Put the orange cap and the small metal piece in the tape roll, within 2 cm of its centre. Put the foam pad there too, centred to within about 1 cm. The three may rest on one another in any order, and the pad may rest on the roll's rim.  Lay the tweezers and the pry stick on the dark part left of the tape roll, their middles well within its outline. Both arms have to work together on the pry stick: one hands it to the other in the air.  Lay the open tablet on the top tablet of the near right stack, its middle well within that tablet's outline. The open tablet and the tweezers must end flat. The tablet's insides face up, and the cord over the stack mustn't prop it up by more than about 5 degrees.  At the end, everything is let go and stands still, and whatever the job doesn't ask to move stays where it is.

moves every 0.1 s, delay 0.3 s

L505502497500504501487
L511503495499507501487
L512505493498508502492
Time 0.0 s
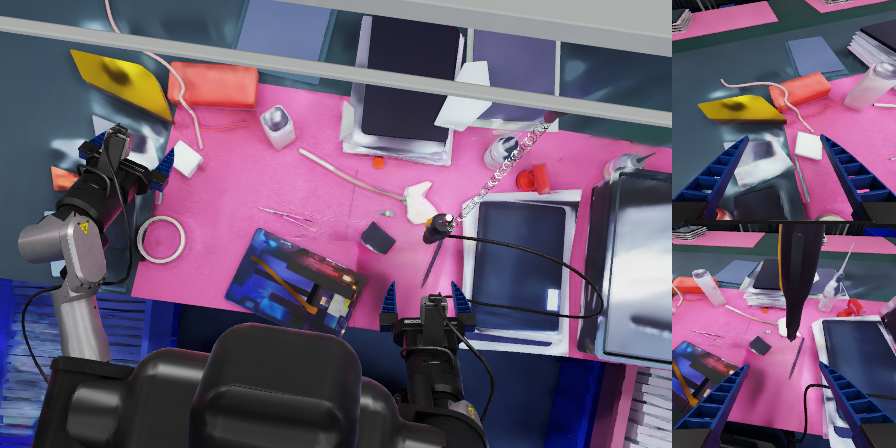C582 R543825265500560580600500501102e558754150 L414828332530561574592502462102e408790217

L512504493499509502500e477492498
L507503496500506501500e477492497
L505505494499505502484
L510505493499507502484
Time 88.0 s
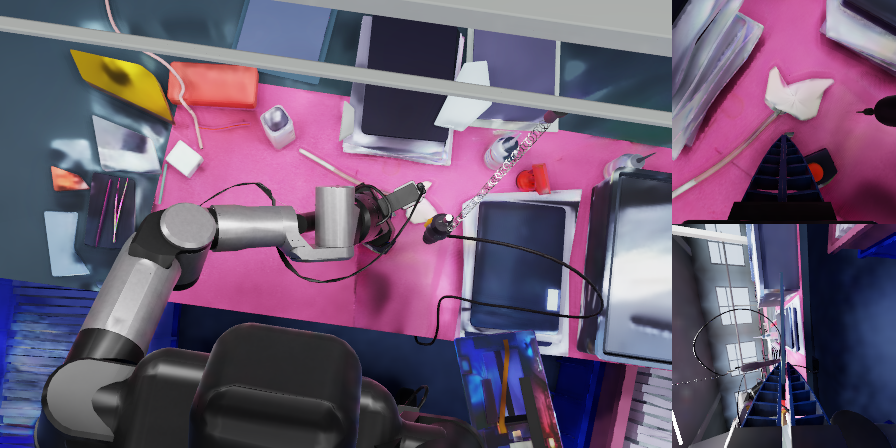C582 R573823192534529589490596473007e538739139 L529855303538590521548500412000e446761275

R502501498
R501501498
R501501498
R501501498
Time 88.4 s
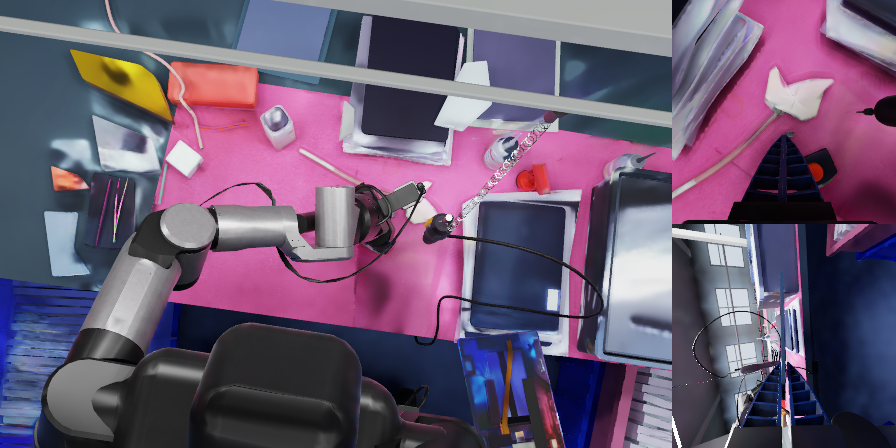C582 R573823192535529589490596473007e538739139 L529855303538590521548500412000e446761275

R501501498
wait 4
R501503505501500500494 L500501499500500500534
R501506510502500499494 L500501499500500500534
R501508514503500499494 L500501499500500500527
R501508515503500499494 L501500498500500500509
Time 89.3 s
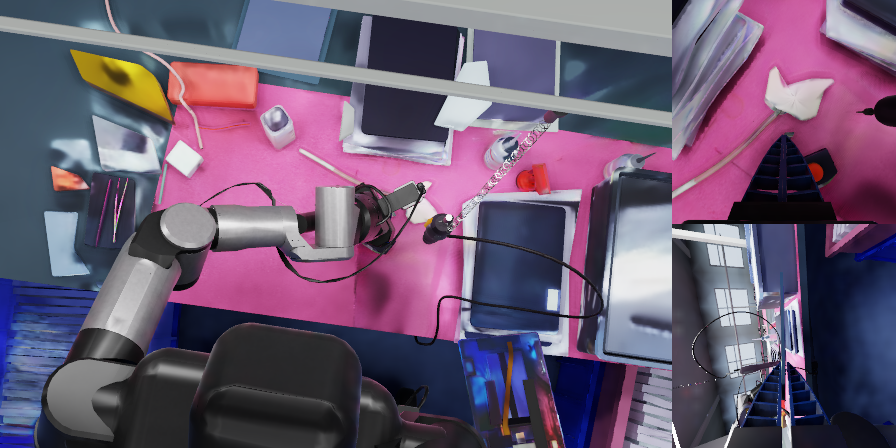C582 R574823191535529589490596472007e538740139 L529855303538590521548500412007e446761275

R501506513
R501506512503500499494
R501506513503500498494
R501507515503500498494
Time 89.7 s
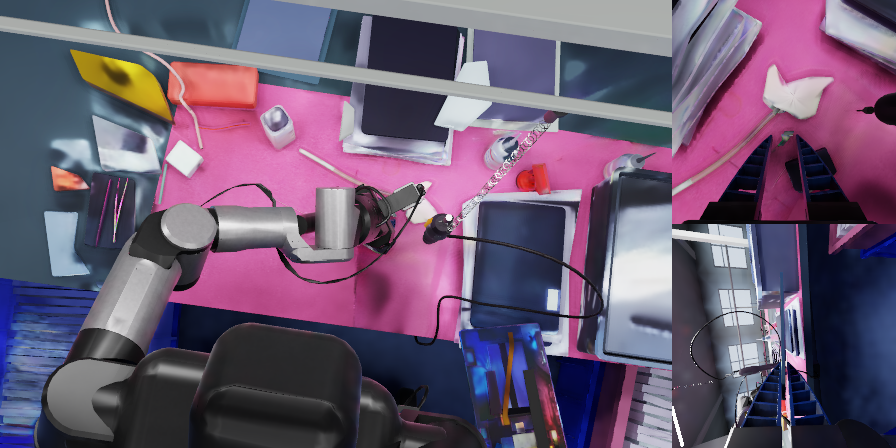C582 R574826196536526590490596476007e539745141 L529855302538590521548500412034e446761275

R501507515503500499494
R501507514503500499494
R501506514503500499494 L499497500
R501506514503500499494 L498493499
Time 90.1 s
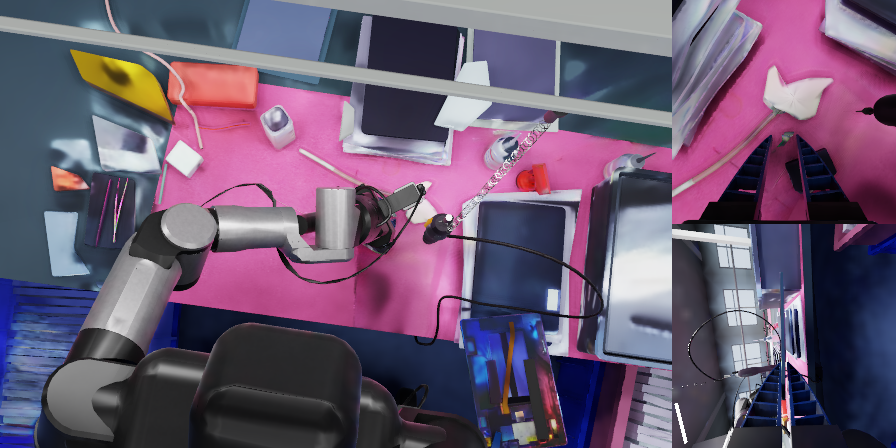C582 R575829201536523590492597479007e539749143 L529855303538590521548500412034e446761275

R501506515503500499494 L497492502
R501506516503500498494 L494492505
R500504512 L495494504
R500503512502499499494 L495494504
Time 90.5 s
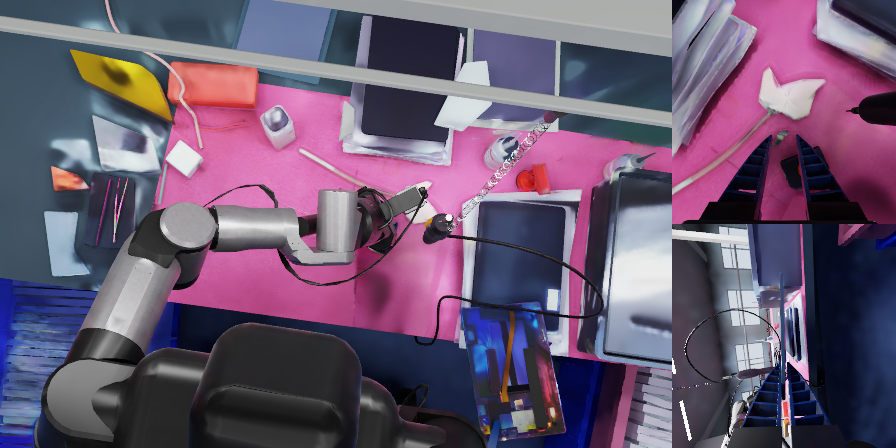C582 R575832206537519591492598482007e539754145 L530853301538590521547500412034e446760275

R501504513502499499494 L495492505
R501505516503499499494 L495491505
R500505516 L495491504
R500504516503500499494 L496495504
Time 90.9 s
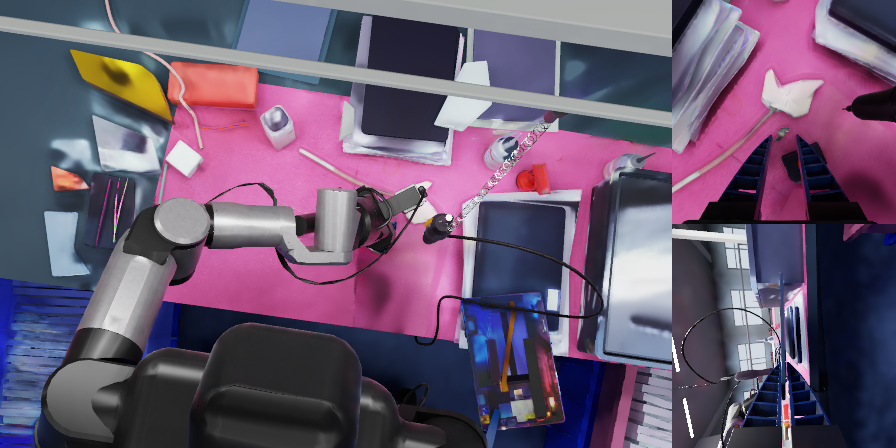C582 R576834210537517591494599484007e539758148 L529850301538590521547500412034e444759277

R501504516 L497498505
R501504517503500499494 L496500505
R501503513 L496500504
R500502513 L496500504
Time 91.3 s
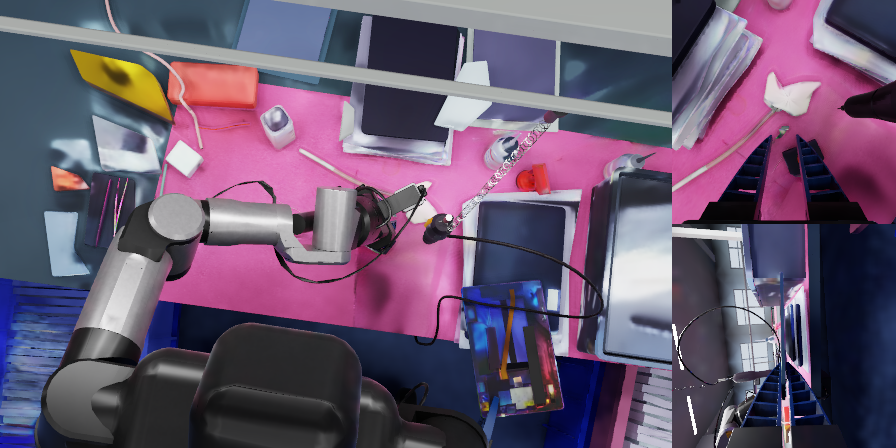C582 R576836216537514592495599487007e540762151 L529848301538590521547500412034e443758278

R501503514502500499494e507507507 L498500503
R501503517503500498494e508510510 L499500502
R498503515
R498503514
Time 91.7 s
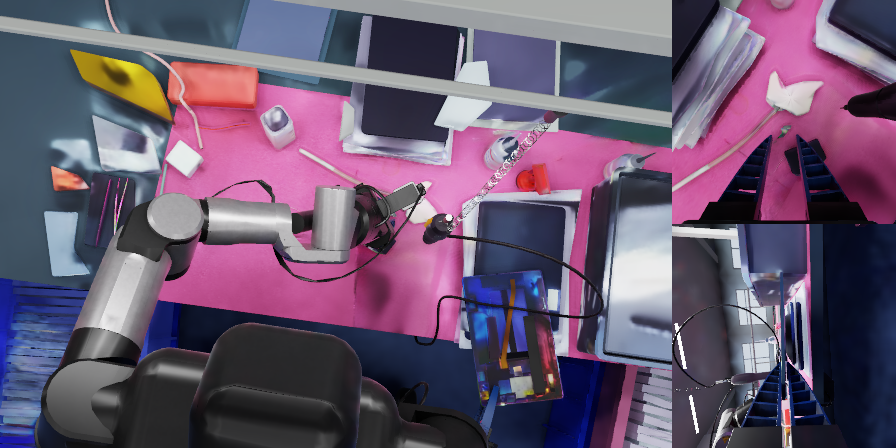C582 R577838220539512592496599489007e540765153 L528848301538590521548500412034e443758278

R500504514502499500494
R500504517503499499494
R499502513
R500502513
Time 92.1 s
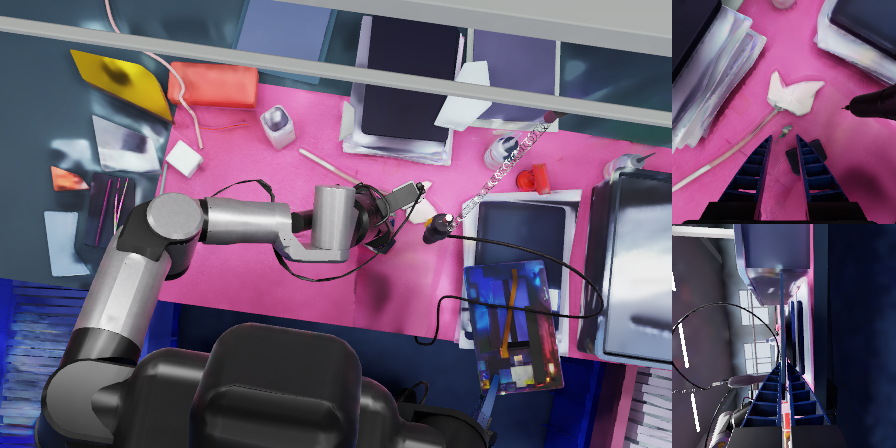C582 R577839225537510592497600491007e542768156 L528848302538590521548500412034e443758278

R501503514502500499494
R500503517503500499494
R500502514
R500500508501499499530
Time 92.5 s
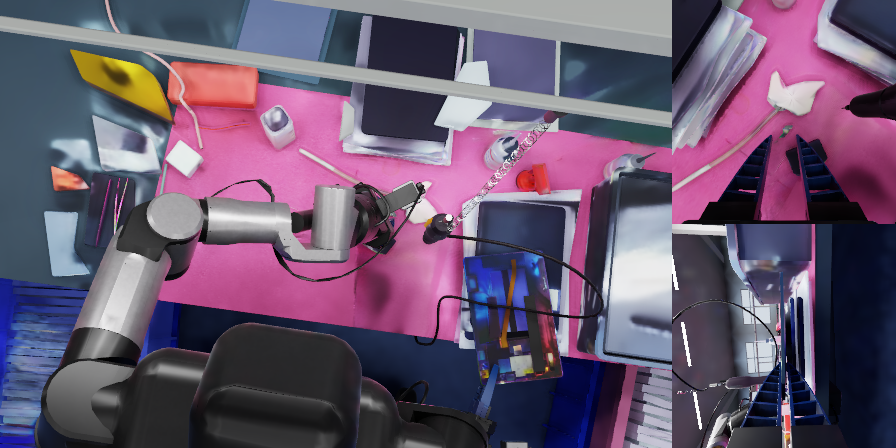C582 R578841230537507592497600493007e543771160 L528848302538590521548500412034e443758278

R500500503501500499530
R499500501500500500522
R499501501
hold
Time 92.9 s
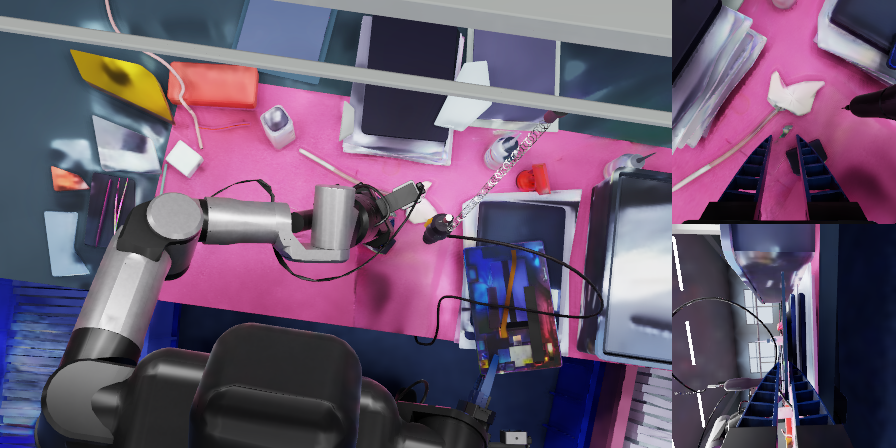C582 R578841233537505593498600495032e543774162 L528848302538590521548500412034e443758278

hold
hold
hold
hold
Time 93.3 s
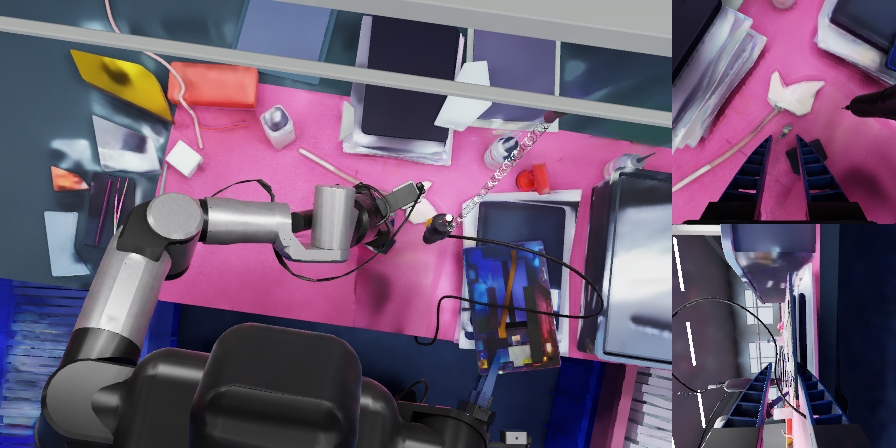C582 R578841233538505593498600495036e543773162 L528848302538590521548500412034e443758278

R497500496499499500500
R496499492498500501500
R495500488
R496499488498500501500
R496500490497500501500e503492491 Le501495502
R496500491 Le501495503
R495500494
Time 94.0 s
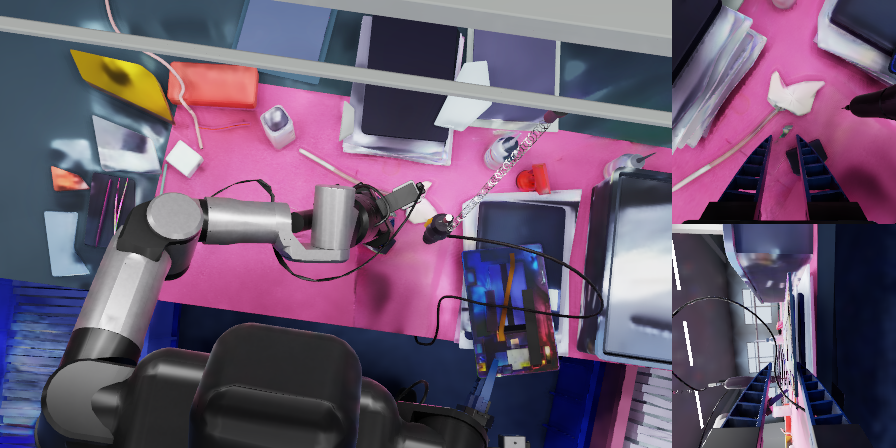C582 R576841230537508592497600493036e542771160 L528848302538590521548500412034e443758278

R497500494499500501500
R498500493
R498500493498500501500
R498499494
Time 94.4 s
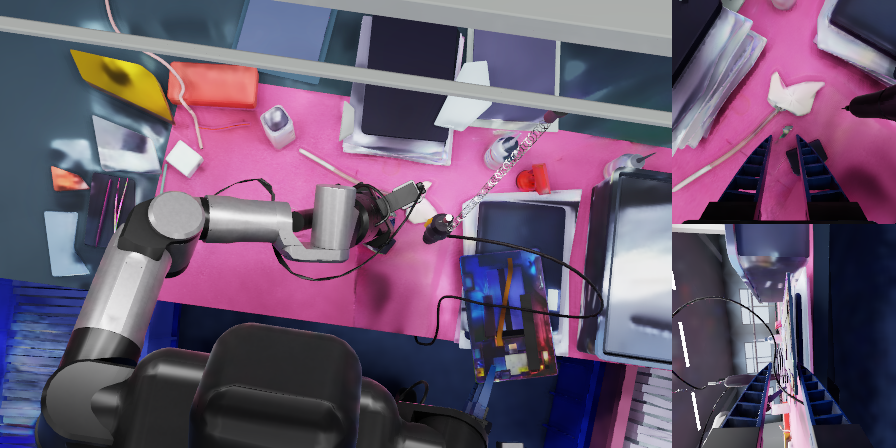C582 R575841228537510592496600491037e543769158 L528848302538590521548501412034e443757279

R497499494
R497500494499500501500
R497500494
R498500494498500501500
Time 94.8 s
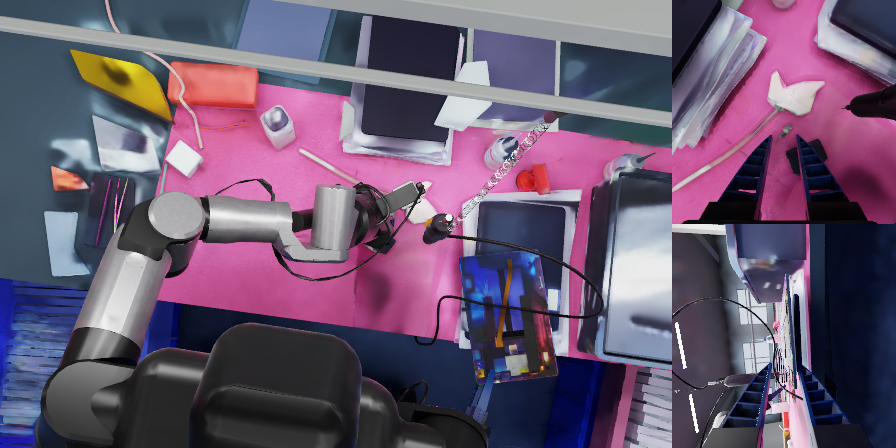C582 R575841226537512592496599489037e542768156 L528848302538590521548501412034e443757279

R498500495
R498500494
R497500494499500500500
R497500494
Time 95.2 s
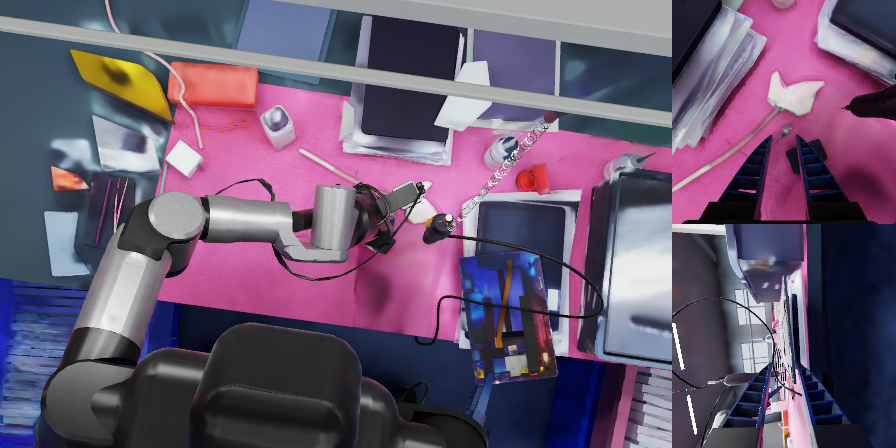C582 R574841224537514592495599487037e542766155 L528848302538590521548501412034e443757279

R497500494498500501500
R498500496
R499499498
hold
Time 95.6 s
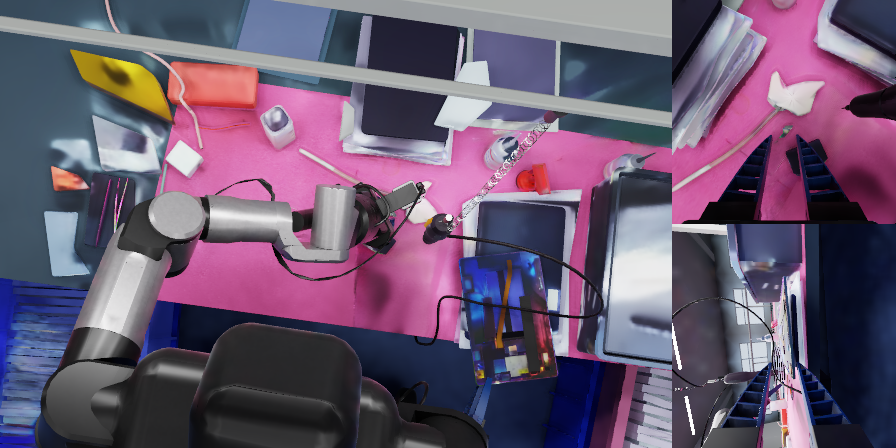C582 R573841222537515592494599486037e542765154 L528848302538590521548500412034e443757279

hold
hold
hold
R505504498499499500476 L501504500500500498500
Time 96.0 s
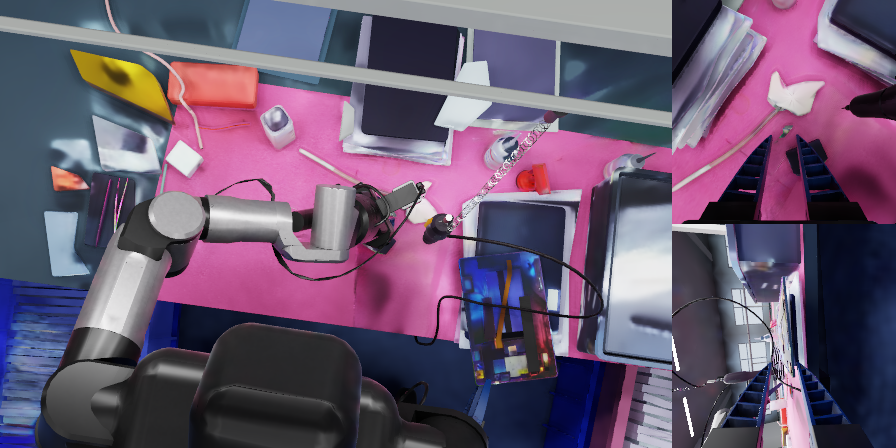C582 R573840222537516592494599485037e542764153 L528848302538590521548500412034e443757279

R510507496498498500476 L502507500501500496500
R513507496498497501485 L500509500502500497500
R513507497499497501500 L500509500502501497500
R509504499 L501506499
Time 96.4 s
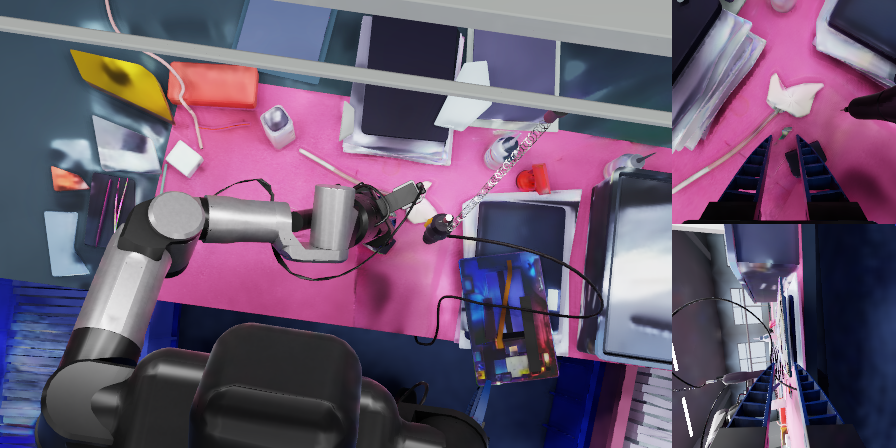C582 R574842220535518592494598483015e543765153 L529849302541589522548500412034e442757278

R508505504499499500487 L501509500501500497500
R509505508499498500487 L503511501503500495500
R509505509499498500492 L502512498502500495500
R506503511499499500492 L502509496
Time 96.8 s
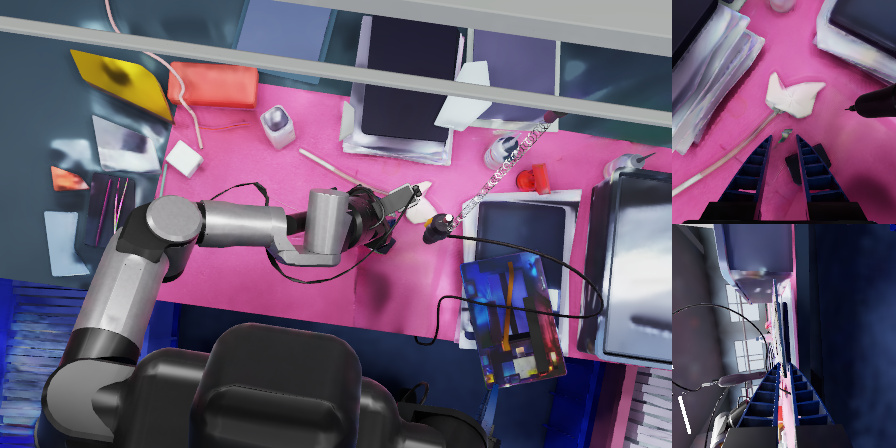C582 R578844220533520592494598482009e547766155 L529851303545586524547500412034e441760277

R503501514500500501492 L502506498
R503499515 L503504498
R503499515 L505502495500501500466
R503499516 L504501494500501500466
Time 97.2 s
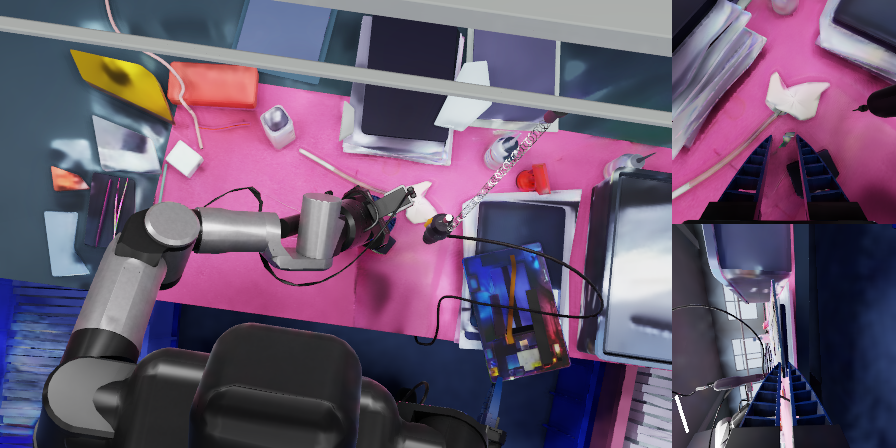C582 R580846224531521593493598480010e549767156 L529855304548584526548500412034e440763275

R502499516 L503501494499501500479
R503499516 L503501494499501500491
R503499516 L503501494500501500491
R503499516 L502501495500501500491
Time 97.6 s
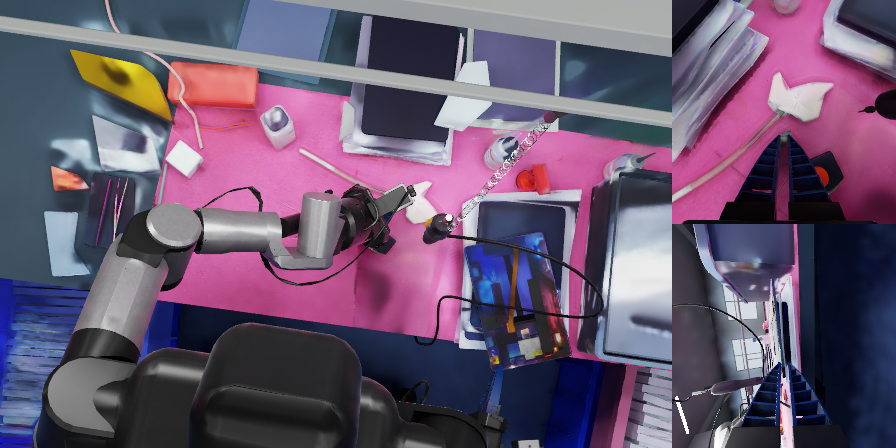C582 R581846229531521593493598480010e549767156 L529855304548584526548500412010e440764275

R503499516 L502501495
R503499516 L501501496
R502499515 L501501497
R501497504500500499504 L501501497
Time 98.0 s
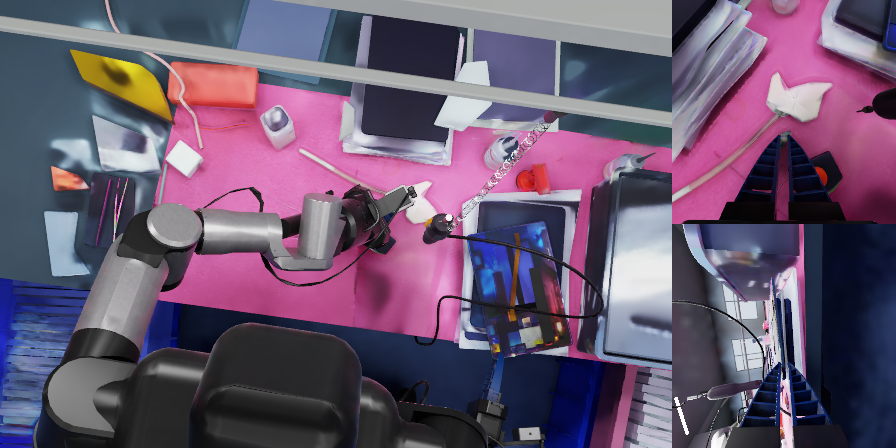C582 R581846235531521593493598480010e550767157 L530855304548584526548500412010e440764275

R501494494 L501501497
R500494487 L501501497
R500494485 L501501497
R500492487500501501514 L501501497
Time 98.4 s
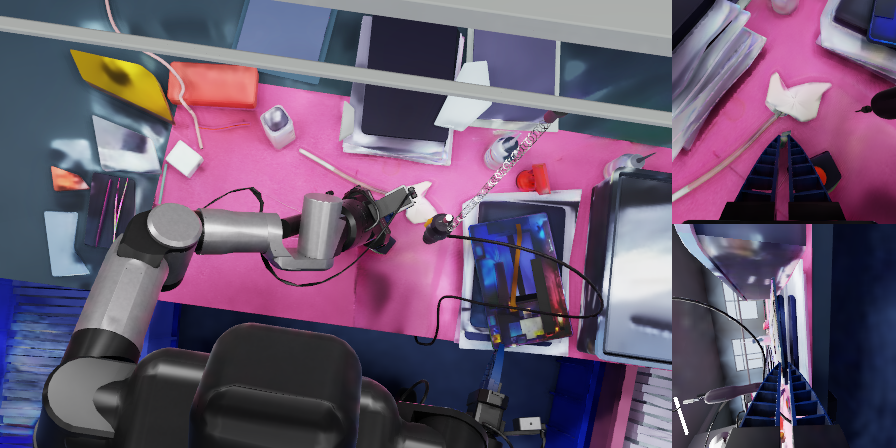C582 R581845237531521593494598480009e550767157 L530855303548584526547500412010e440764275

R500490489500501501514 L501501497
R500489491500500500510 L501501497
R501490491 L501501497
R501491492 L501501497
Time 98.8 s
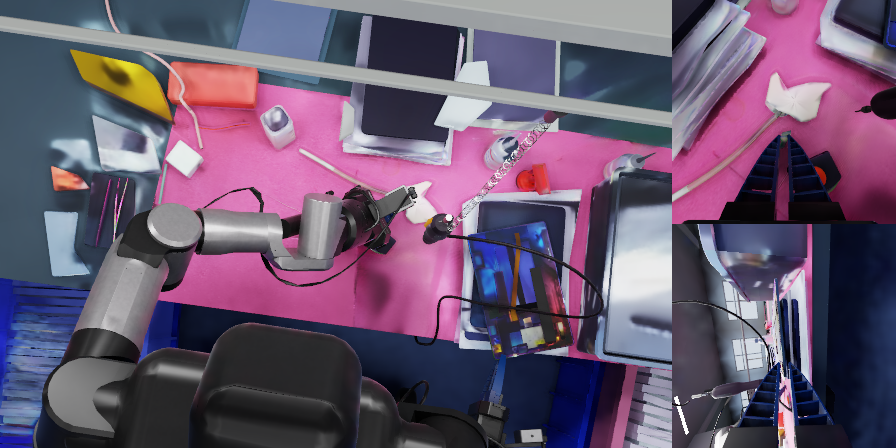C582 R581842232531521593493598480021e550763153 L530855303548584526547500412010e440764275

R500492493 L501501497
R500492494 L501501497
R501494494 L501501497
R501495495500501500518 L501501497
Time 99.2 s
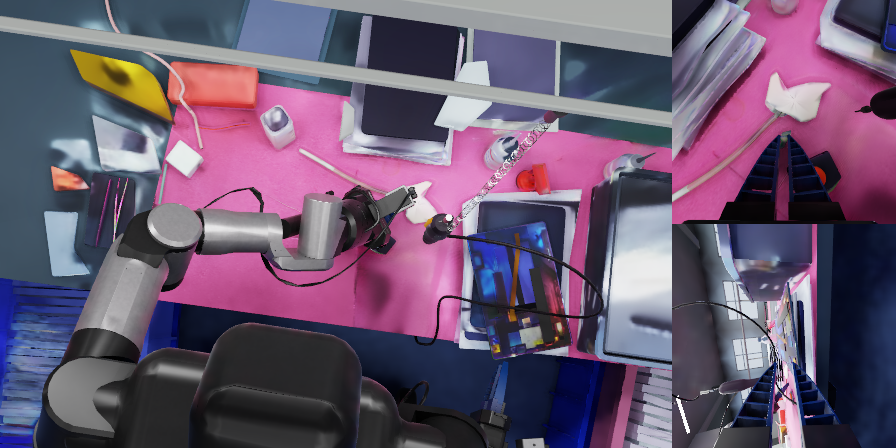C582 R581838229531521593494598480023e550760151 L530855303548584526547500412010e440764275

R501494496500501500518 L501501497
R501495496500500500511 L500501497
R501496496 L500501497
R501496497 L501501497
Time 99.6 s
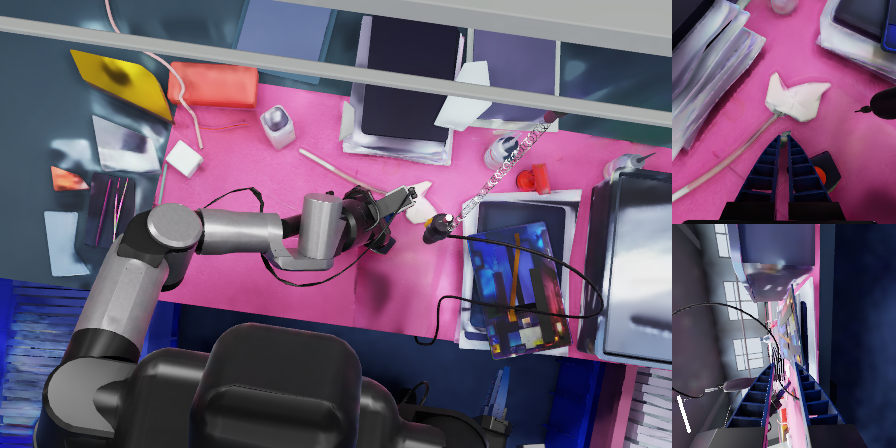C582 R580835227531520593493598481039e549757149 L530855303548584526547500412010e440764275

R501495497 L500501498
R501496497
R501496496
R501496497
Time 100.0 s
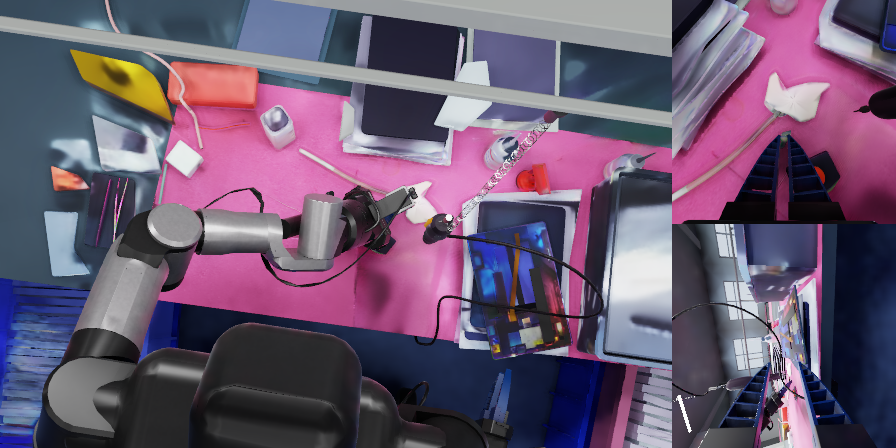C582 R580834226531520593494598481040e549755148 L530855303548584526547500412010e440764275

R501496497
R501496497
R501495497
R502495497
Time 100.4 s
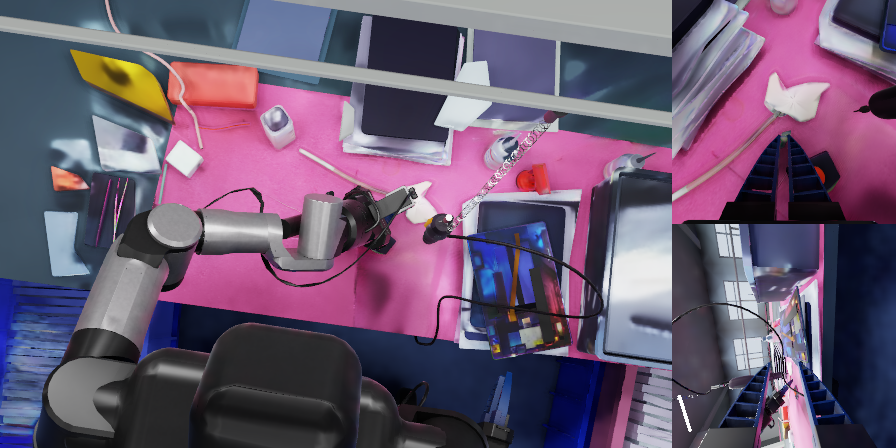C582 R580832225531521593494598480040e549754147 L530855303548584526547500412010e440764275

R502497497
R501499498
hold
hold
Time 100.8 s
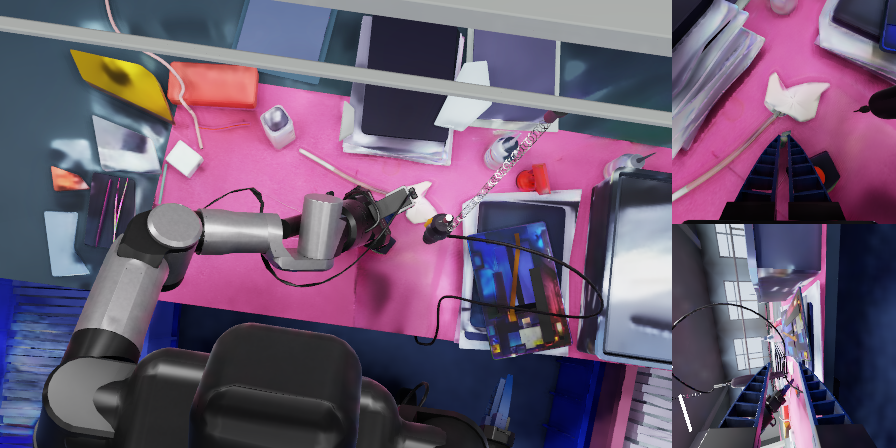C582 R580831224531521593494598480040e549752146 L530855303548584526547500412010e440764275

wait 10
L496490494
L492478490
L487480486
L485488481
L487495478
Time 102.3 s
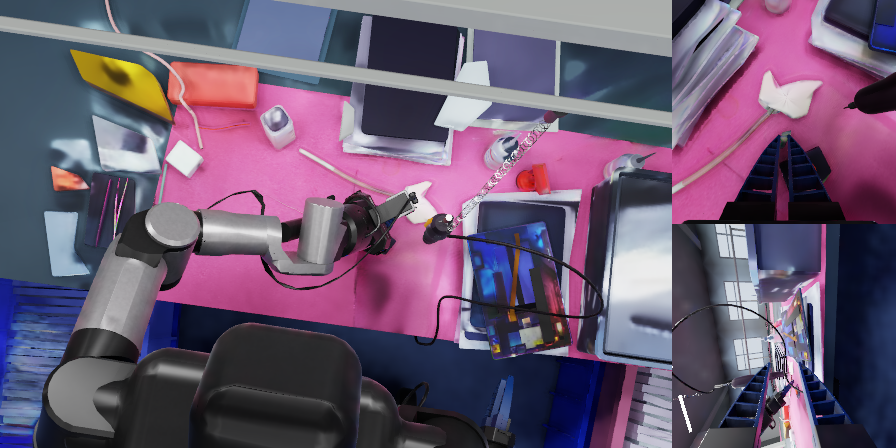C582 R580831224531521593494598480040e549752146 L529852298548584524547499412010e438764275

L491504488e487518488
L495513494e492521484
L497511497
L501501500500499500514
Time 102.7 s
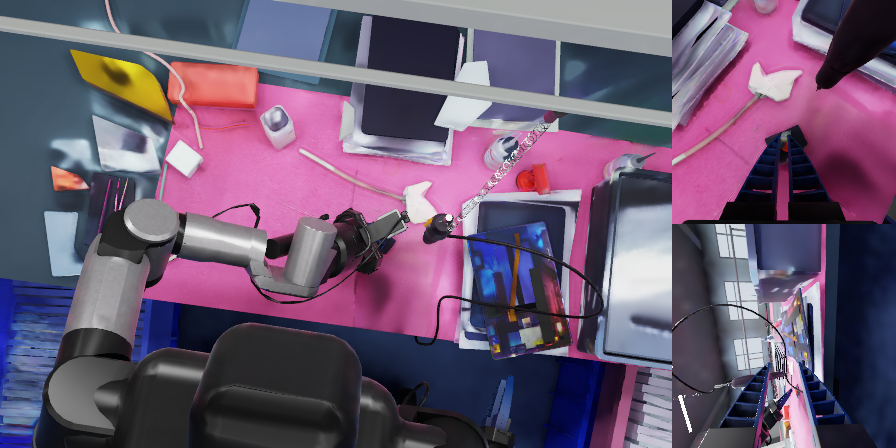C582 R580831224531521593494598480040e549752146 L525850290549584525546500411009e432765275

L501498502500500500514
L501498502500500499512
L501498503
L500498504
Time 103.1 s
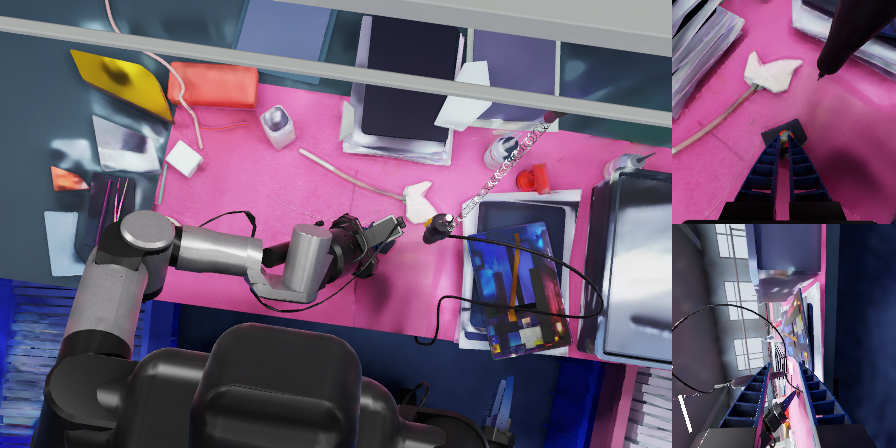C582 R580831224531521593494598480040e549752146 L524853289548584525547499412020e430769272

L500499504
L499499503
L497492502
L496485501
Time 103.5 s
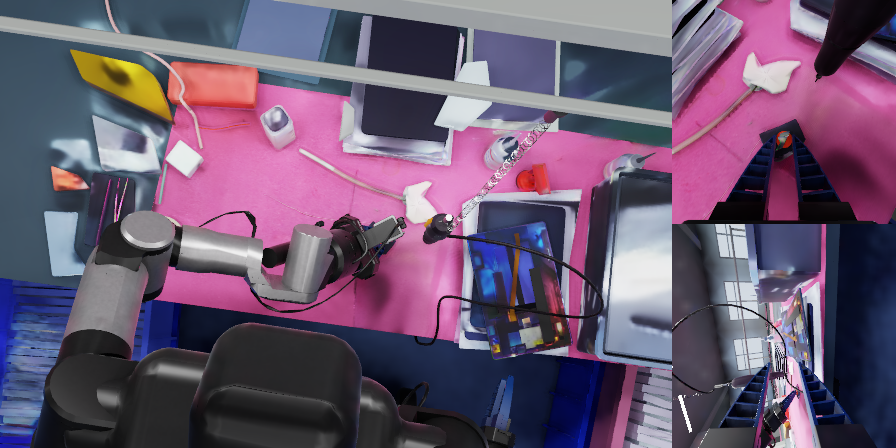C582 R580831224531521593494598480040e549752146 L525853289549584525547499412022e430769272

L495480500
L495479499e489500500
L496487500e493503497
L498497499
L498501500
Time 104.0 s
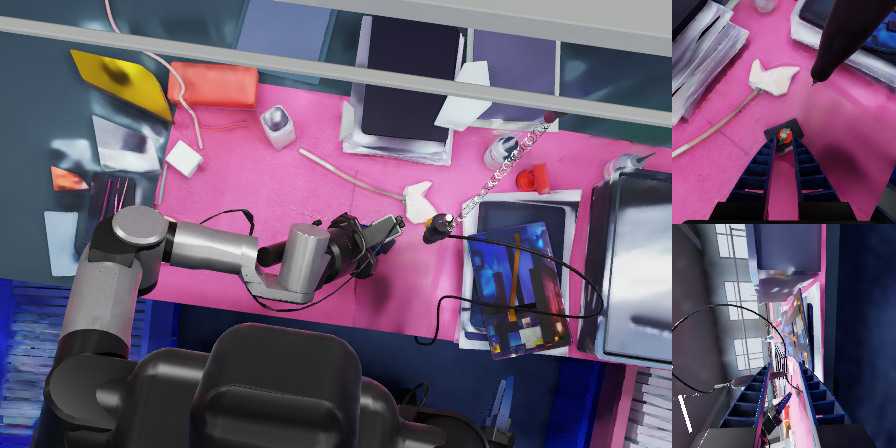C582 R580831224531521593494598480040e549752146 L523845289549584526547500412022e427767274

hold
hold
L499503500499495503536
L500505500498490504536
L506504496497489504540
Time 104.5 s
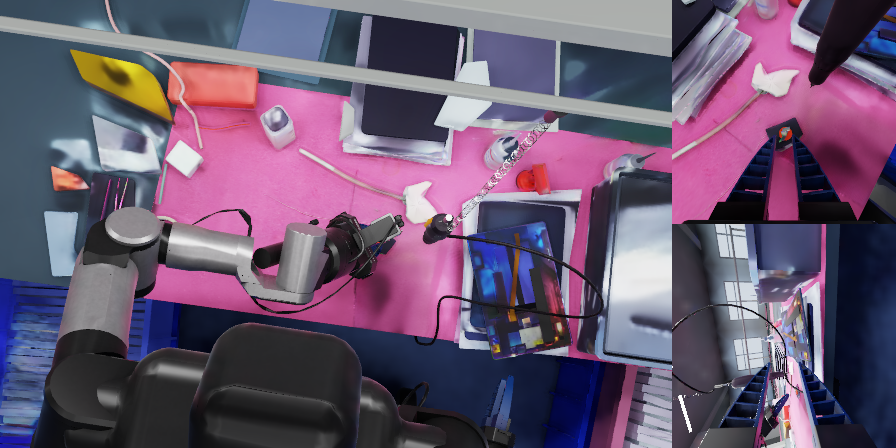C582 R580831224531521593494598480040e549752146 L523844288549584525547499412022e427768273

L506505496496488504523
L506503497497493502512e513512486
L505503496497494502505e513513485
L504505496496490504500
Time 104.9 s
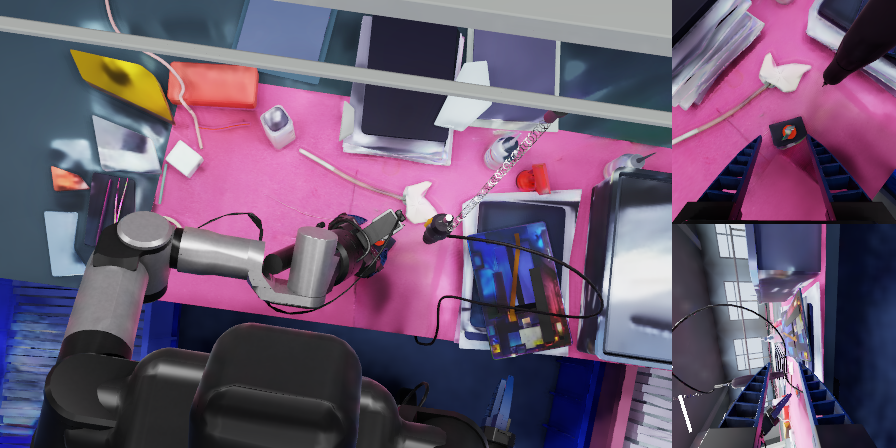C582 R580831224531521593494598480040e549752146 L522847290538588530561500421073e432770271

L506502496498493502500
L505499497
L502499498
L502499497
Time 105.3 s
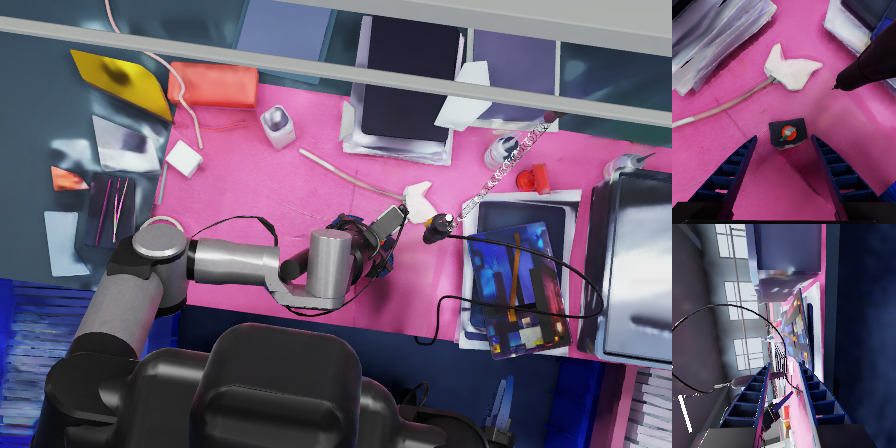C582 R580831224531521593494598480040e549752146 L523848289532590530569500427077e436773267

L502500497
L502500498
L502500498
L502500498
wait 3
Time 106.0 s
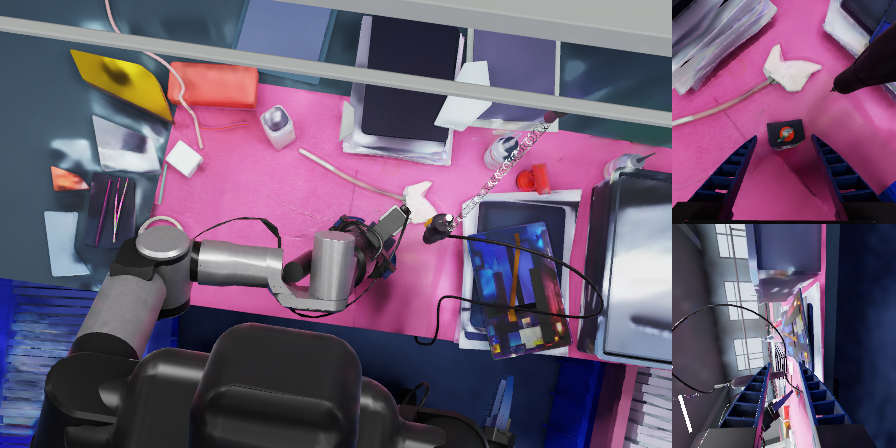C582 R580831224531521593494598480040e549752146 L523848289532590530569500427077e437773267

hold
L501506501
L502511502
L501511501
L501508500
L501508500500499500500
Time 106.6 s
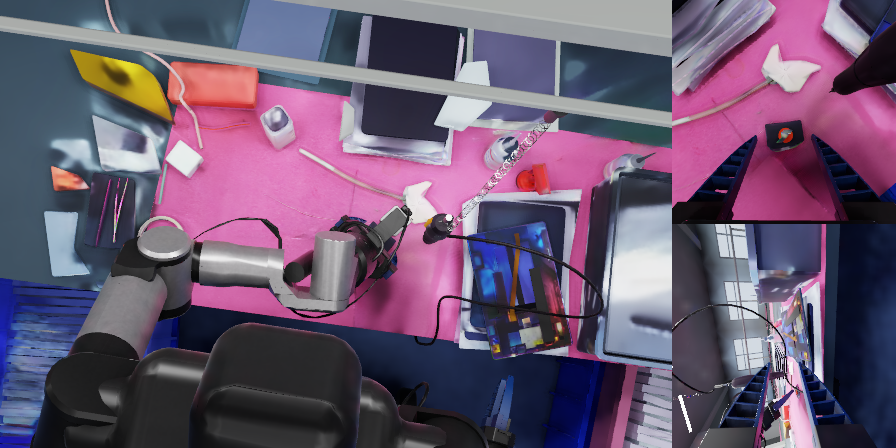C582 R580831224531521593494598480040e549752146 L524850289532590530569500428077e438774266

L501507501e503506492
L501506500
L501506500
L501506501
